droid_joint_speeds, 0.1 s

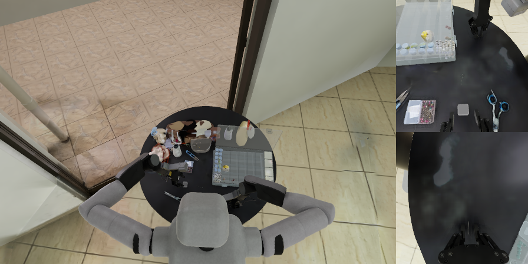R joints 61 66 -92 -127 6 42 56, 244 -153 14, -4 19 -98, 97 25 1, 18. L joints -59 62 78 -103 -27 19 -60, 357 128 69, -7 -56 -83, -99 12 0, 45. Camera -106 22 1327, 53 1 -85, 1 -100 -1

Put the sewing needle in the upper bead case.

[-0.02, 0.00, -0.01, 0.01, -0.01, -0.02, -0.02, 0.74, 0.00, 0.00, 0.00, 0.00, 0.00, 0.00, 0.00, 0.36]
